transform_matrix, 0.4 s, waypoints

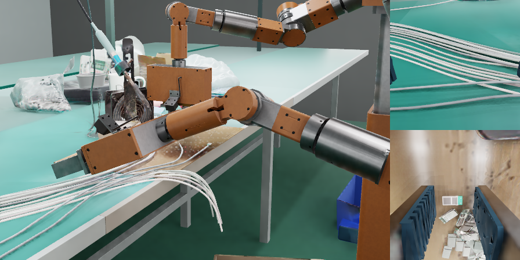R 535 -92 24, 1 0 -100, 100 -2 1, 28. L 462 404 90, 92 2 -39, 2 -100 -2, 88. Camera -42 1061 338, 41 -88 -24, -91 -42 0
right matrix: 0.016 1.000 0.007 0.535 1.000 -0.017 0.005 -0.092 0.005 0.007 -1.000 0.024; gripper: 0.028
left matrix: 0.394 0.017 0.919 0.462 -0.011 -1.000 0.023 0.404 0.919 -0.019 -0.394 0.090; gripper: 0.088

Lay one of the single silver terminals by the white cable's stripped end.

right matrix: 0.016 1.000 -0.001 0.534 1.000 -0.016 0.007 -0.090 0.007 -0.001 -1.000 0.019
left matrix: 0.395 0.017 0.919 0.461 -0.010 -1.000 0.023 0.404 0.919 -0.019 -0.394 0.089
